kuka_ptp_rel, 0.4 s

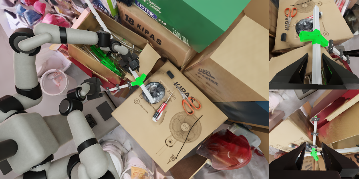R joints 41 165 111 -135 35 28 -75, 320 44 200, 31 -13 -94, 37 93 -1, 48. L joints 50 165 64 -91 94 -4 -55, 523 30 164, -3 -71 -71, -100 5 0, 42. Camera 422 -115 904, 6 8 -99, 82 -57 0

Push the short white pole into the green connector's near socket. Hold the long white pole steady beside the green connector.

R: PTP_REL {A1 -2.12, A2 0.08, A3 7.00, A4 -0.20, A5 4.45, A6 3.04, A7 -2.90}
R: GRIP(54.0)
L: PTP_REL {A1 -4.02, A2 -3.55, A3 -0.04, A4 -1.30, A5 0.35, A6 1.92, A7 -3.41}
L: GRIP(54.3)
